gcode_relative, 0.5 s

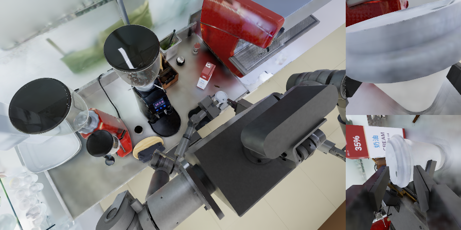R 165 -343 113, 90 10 -42, -41 -3 -91, 25. L 228 -326 62, 13 -97 -21, -97 -9 -21, 75. Camera 113 182 1038, 20 -16 -97, -58 -82 1

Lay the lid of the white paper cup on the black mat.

T1 G91 G1 X8.7 Y4.2 Z-10.0 A0.0 B0.0 C0.0 S24.1
T2 G91 G1 X0.0 Y0.0 Z0.0 A0.0 B0.0 C0.0 S73.4
